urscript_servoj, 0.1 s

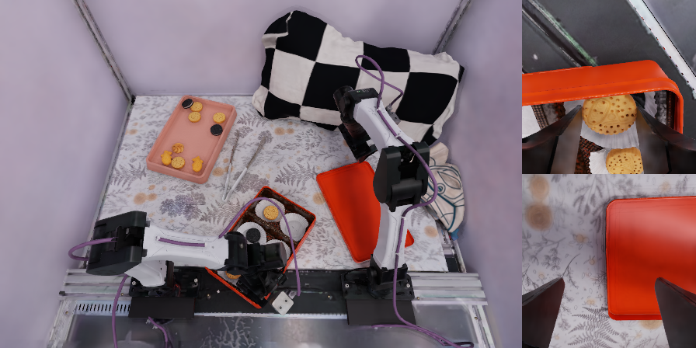R joints 11 120 106 -73 30 82, 413 -281 122, 14 -48 -87, -95 -30 1, 89. L joints -85 86 45 -31 19 43, -3 27 42, -27 -32 -91, -75 66 -1, 48. Camera -180 6 971, 50 2 -86, 1 -100 -2
servoj([0.1841, 2.0900, 1.8446, -1.2756, 0.5178, 1.4331]) # right
rq_move(0) # right
servoj([-1.4866, 1.4943, 0.7882, -0.5427, 0.3318, 0.7510]) # left
rq_move(118) # left

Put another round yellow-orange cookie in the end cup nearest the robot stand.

servoj([-1.4697, 1.5055, 0.7429, -0.5039, 0.3384, 0.7485]) # left
rq_move(155) # left
